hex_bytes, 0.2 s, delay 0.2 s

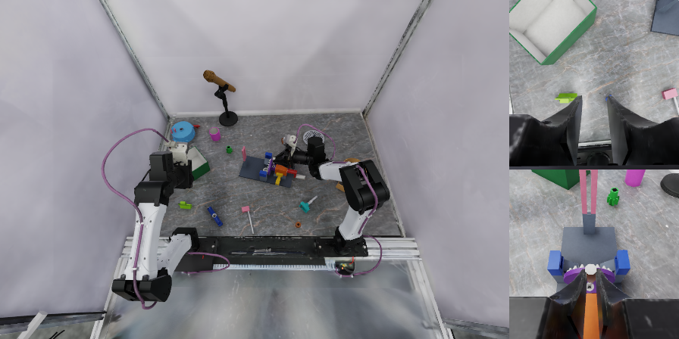R 54 841 533, -94 19 29, 29 -2 96, 11. L -289 734 392, 7 71 70, 99 1 -11, 27. Camera 971, -4 87 50, 100 5 0

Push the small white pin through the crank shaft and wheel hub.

7D07F48088067F4827FFF800800800800800800AC4
